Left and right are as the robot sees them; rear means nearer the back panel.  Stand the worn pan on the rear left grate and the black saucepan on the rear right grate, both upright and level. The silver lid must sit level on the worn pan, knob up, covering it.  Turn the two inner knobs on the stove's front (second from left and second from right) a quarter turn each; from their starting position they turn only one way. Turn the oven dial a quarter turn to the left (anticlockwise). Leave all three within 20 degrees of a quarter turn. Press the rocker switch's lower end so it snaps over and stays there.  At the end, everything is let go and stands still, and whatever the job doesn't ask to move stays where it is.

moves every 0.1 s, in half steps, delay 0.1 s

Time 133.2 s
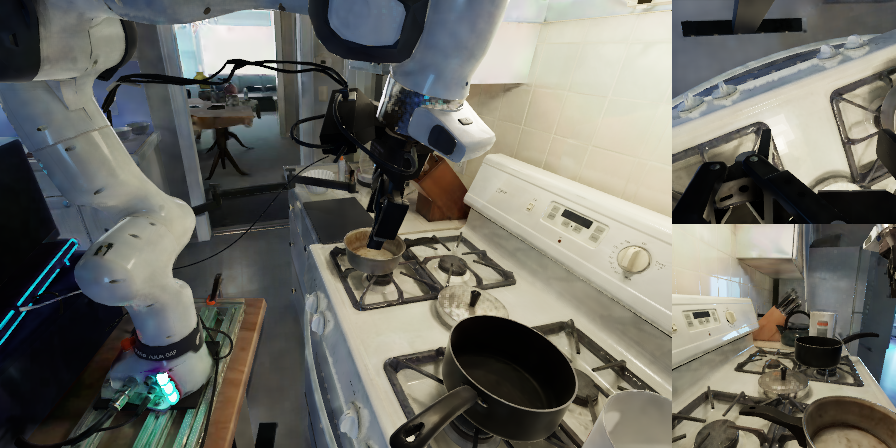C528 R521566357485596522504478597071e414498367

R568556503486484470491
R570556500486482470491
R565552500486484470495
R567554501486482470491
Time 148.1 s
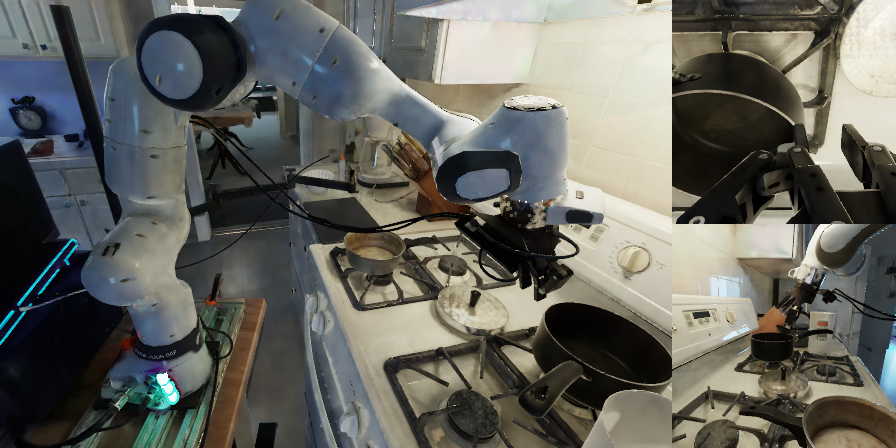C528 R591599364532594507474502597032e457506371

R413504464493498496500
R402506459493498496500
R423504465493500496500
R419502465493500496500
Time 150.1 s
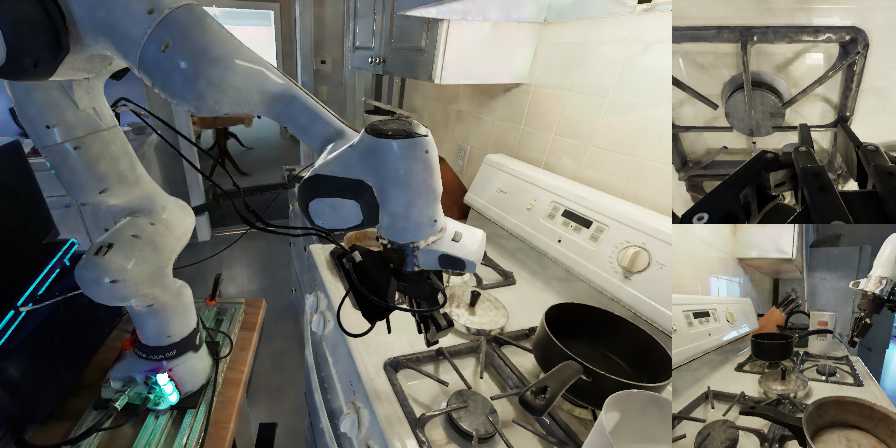C528 R540607343524597505474501597025e419497366

R429526454494498512495
R421532448492498516500
R439524457494498512500
R437524456494498512500
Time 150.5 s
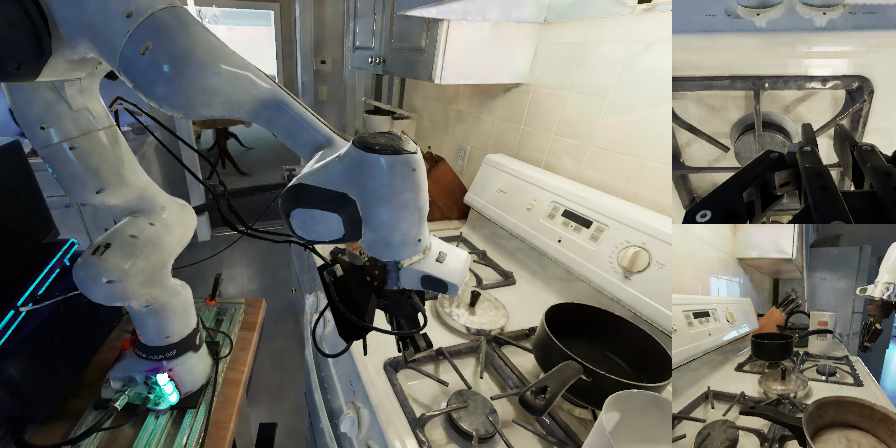C528 R531611337517598505474500597020e416497366

R432526454493498514500
R422532446494498517500
R440524455494498512500
R449538460495498511493
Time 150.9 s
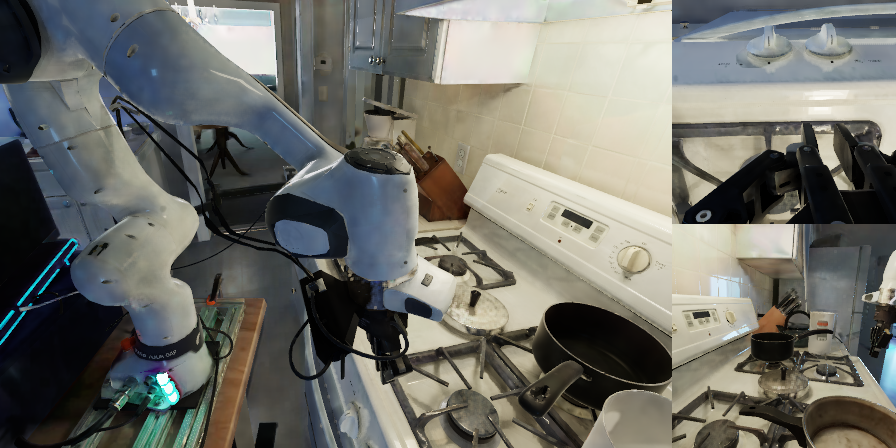C528 R522615331510599504474499597020e415497366

R455548465494498508493
R457556466494498508500
R468548470495498506500
R484548474494498504500
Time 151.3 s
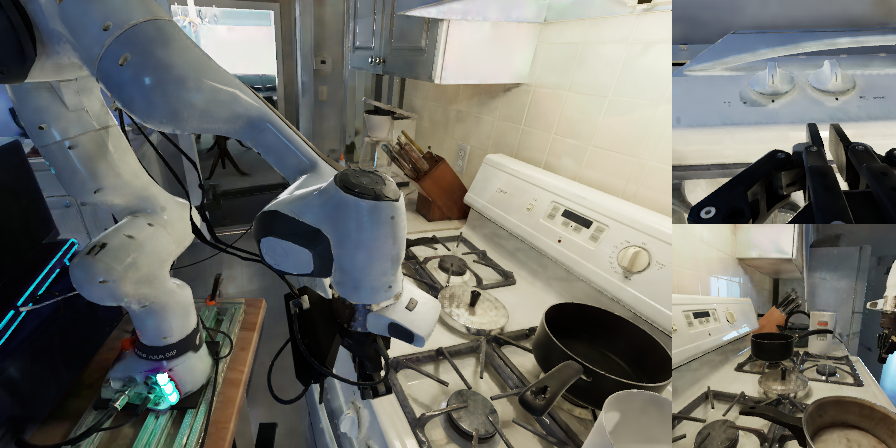C528 R515621329505600505475497597013e416497365

R498544479493498501500
R502544479492496498500
R503542481492496498500
R505538482495498497500
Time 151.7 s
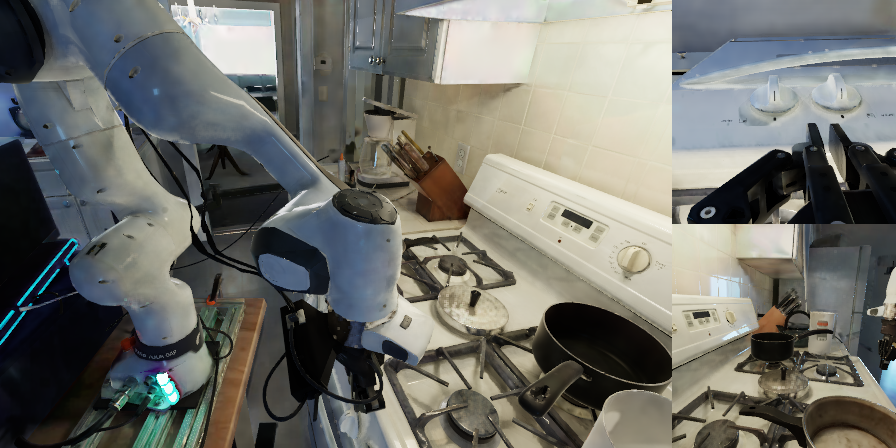C528 R514627328504600504474497597013e419497365

R504532484495498497500
R506528485495498497500
R506528488495498497500
R505528489
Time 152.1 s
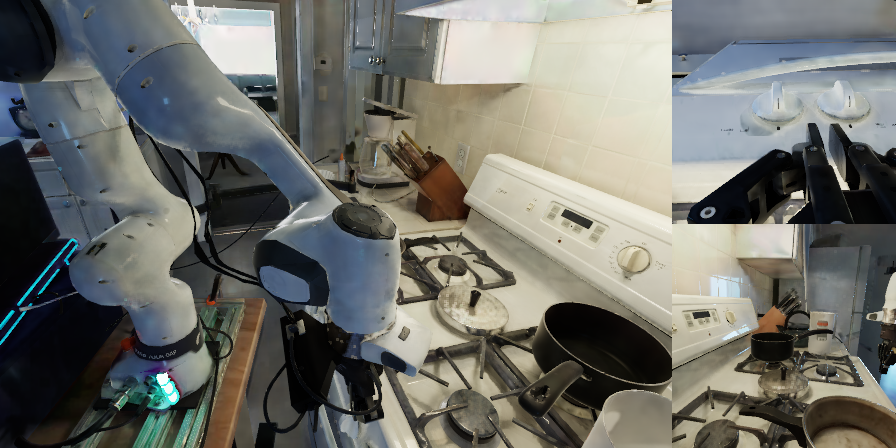C528 R514630327503600503474498597013e422497364

R507522490
R506516492
R506512492
R508508493
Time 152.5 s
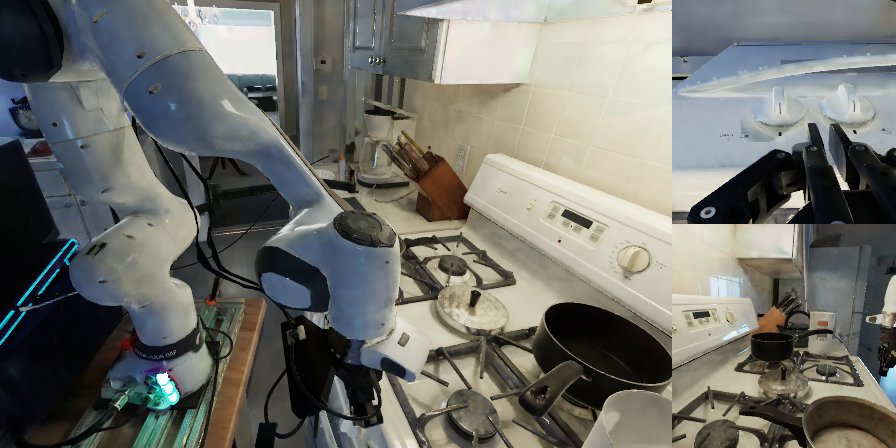C528 R513632327503600503474498597013e424498364

R508508493
R508508493
R505508494
R503506495
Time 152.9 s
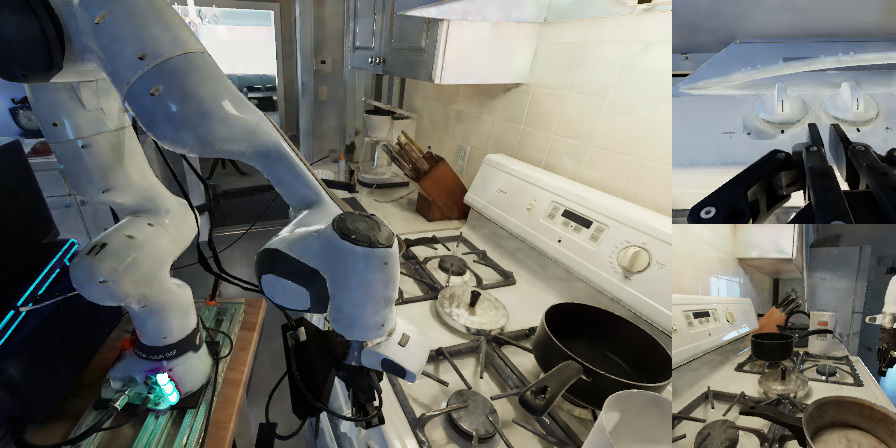C528 R514633327504600502474499597013e425498364

R500502496
hold
hold
hold
